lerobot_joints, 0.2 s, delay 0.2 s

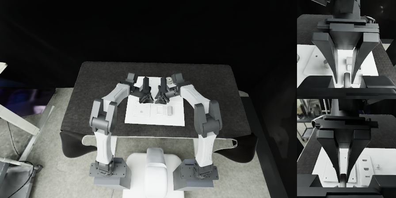R joints 15 117 87 -34 -58 -61, 400 -16 93, 0 87 -49, 100 0 0, 31. L joints -15 117 87 -35 59 60, 396 15 93, -1 -88 -47, -100 0 3, 12. Camera -122 18 969, 52 2 -85, 3 -100 -1
{"right_j1.pos": 14.8, "right_j2.pos": 117.2, "right_j3.pos": 86.8, "right_j4.pos": -34.5, "right_j5.pos": -57.6, "right_j6.pos": -60.8, "right_grip.pos": 42, "left_j1.pos": -14.8, "left_j2.pos": 117.3, "left_j3.pos": 86.8, "left_j4.pos": -35.4, "left_j5.pos": 58.6, "left_j6.pos": 60.2, "left_grip.pos": 16}

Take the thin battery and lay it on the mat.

{"right_j1.pos": 12.3, "right_j2.pos": 116.4, "right_j3.pos": 88.4, "right_j4.pos": -40.1, "right_j5.pos": -59.2, "right_j6.pos": -65.2, "right_grip.pos": 41, "left_j1.pos": -6.5, "left_j2.pos": 114.1, "left_j3.pos": 81.6, "left_j4.pos": -34.1, "left_j5.pos": 59.0, "left_j6.pos": 62.0, "left_grip.pos": 0}
